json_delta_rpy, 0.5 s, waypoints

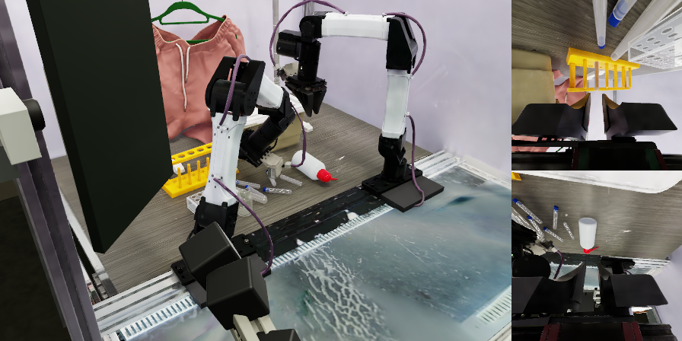R 224 -164 196, 4 5 -100, 9 -99 -5, 25. L 290 81 99, 54 32 -78, -51 86 0, 24. Camera -684 659 723, 71 -48 -52, -57 -82 0

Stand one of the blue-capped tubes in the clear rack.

{"right": {"position": {"x": -17.4, "y": 32.5, "z": -51.5}, "rotation": {"roll": -0.8, "pitch": 6.5, "yaw": 35.2}, "grip": 0.29}, "left": {"position": {"x": 83.9, "y": 190.2, "z": 43.7}, "rotation": {"roll": -0.1, "pitch": -0.3, "yaw": 31.9}}}
